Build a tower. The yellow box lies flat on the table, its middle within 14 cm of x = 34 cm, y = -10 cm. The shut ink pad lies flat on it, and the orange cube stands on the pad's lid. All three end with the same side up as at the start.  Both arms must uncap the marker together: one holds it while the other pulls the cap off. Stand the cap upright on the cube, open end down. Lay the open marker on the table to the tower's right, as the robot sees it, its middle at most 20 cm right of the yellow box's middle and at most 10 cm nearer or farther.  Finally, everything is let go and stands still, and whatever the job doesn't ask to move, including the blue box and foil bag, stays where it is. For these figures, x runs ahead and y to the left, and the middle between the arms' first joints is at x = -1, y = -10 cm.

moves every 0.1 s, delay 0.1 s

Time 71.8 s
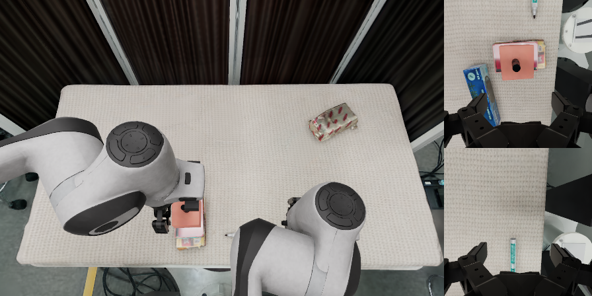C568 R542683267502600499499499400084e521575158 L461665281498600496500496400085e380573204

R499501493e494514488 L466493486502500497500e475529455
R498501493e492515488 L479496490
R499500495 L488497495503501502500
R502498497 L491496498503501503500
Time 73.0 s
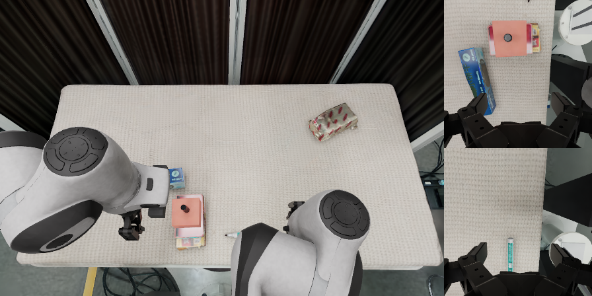C568 R542683265501600501500501400084e519580155 L454663279499600499500499400085e374580194

R498501500 L501501498
R498501500 L502502498
R498501500 L502502499
R498501500
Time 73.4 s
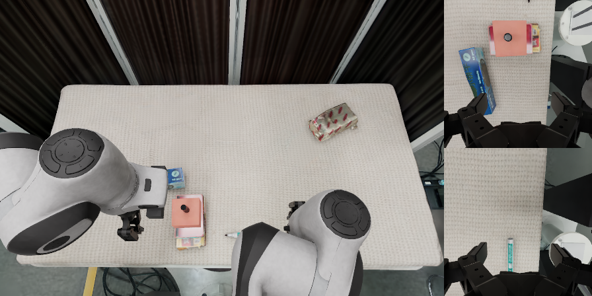C568 R542683265501600500500500400084e519580155 L454664278499600499500499400085e373580193

R498501500
R498501500
R498501500
R498501501
R498500501
R498500501
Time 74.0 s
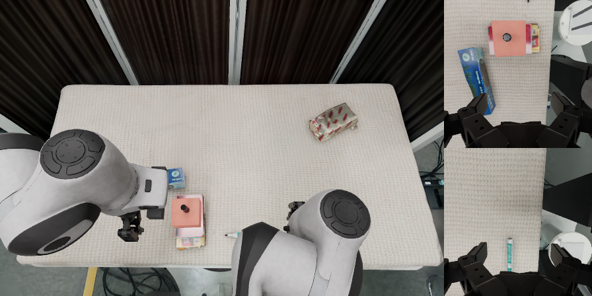C568 R542684265501600499500499400084e519579155 L454664278499600499500499400085e373580193

R498499502
R499498503
R499498503
R500499502
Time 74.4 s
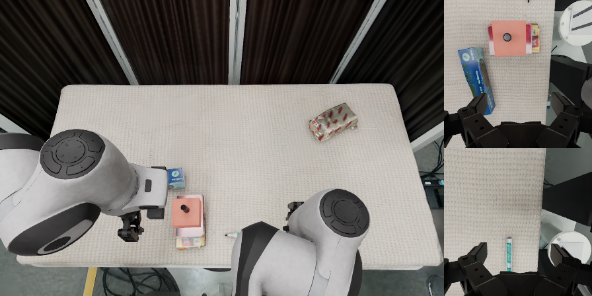C568 R542684265500600499500499400084e519579155 L454664278499600499500499400085e373580193

hold
hold
hold
hold
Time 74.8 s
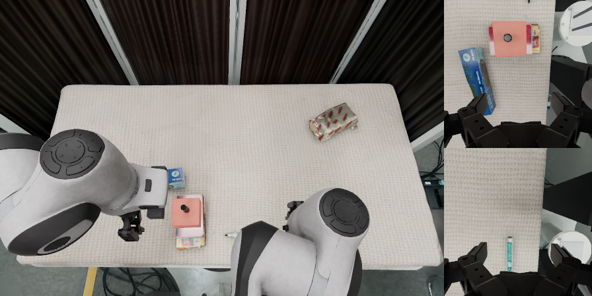C568 R542684265500600499500499400084e519579155 L454664278499600499500499400085e373580193

done
